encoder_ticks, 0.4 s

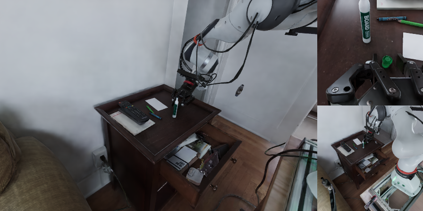R joints -22 68 -7 -71 48 101 32, 606 -124 266, -6 77 -64, 100 8 0, 41. Camera 185 462 691, 58 -62 -52, -69 -72 8
1797,2818,1971,1235,2598,3196,2410,41

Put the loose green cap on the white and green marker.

1796,2816,1970,1233,2596,3195,2406,41
